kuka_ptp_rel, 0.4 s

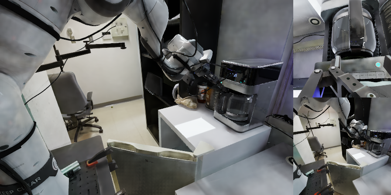R joints 17 42 -7 -88 -62 159 86, 823 143 252, 68 -24 -69, 33 94 0, 74. Camera 200 -380 528, 34 85 -41, 91 -40 -7

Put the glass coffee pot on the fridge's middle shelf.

PTP_REL {A1 -1.25, A2 5.34, A3 0.61, A4 5.93, A5 1.42, A6 -0.53, A7 -1.34}
GRIP(59.7)
